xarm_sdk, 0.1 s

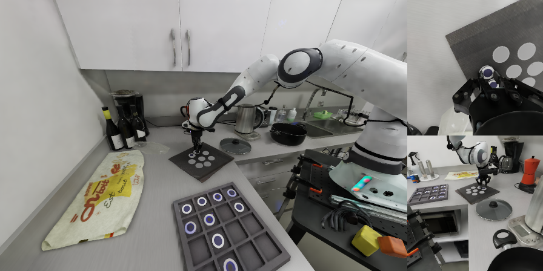R 728 90 21, 1 -1 -100, -86 51 -1, 35. Camera 299 654 498, 49 -74 -46, -83 -56 2
arm.set_servo_cartesian([727.7, 89.6, 21.2, -179.4, -0.2, -120.8])
arm.set_gripper_position(341)

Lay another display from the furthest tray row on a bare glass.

arm.set_servo_cartesian([727.4, 90.4, 30.3, -179.9, 0.1, -120.2])
arm.set_gripper_position(0)
